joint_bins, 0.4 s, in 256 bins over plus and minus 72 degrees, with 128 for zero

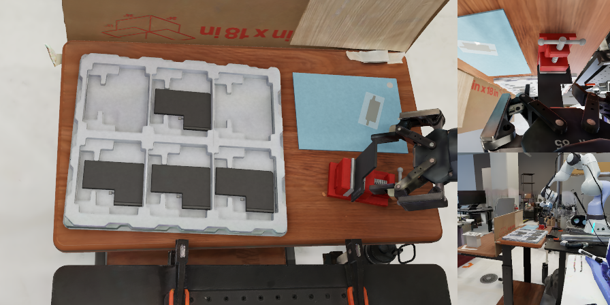R joints -58 32 18 -121 38 120 -146, 452 -177 77, 16 73 -66, -98 21 0, 78. Camera 148 200 851, 38 -19 -91, -9 -98 16

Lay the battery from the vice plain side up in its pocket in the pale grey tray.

128 128 128 128 128 128 128 230
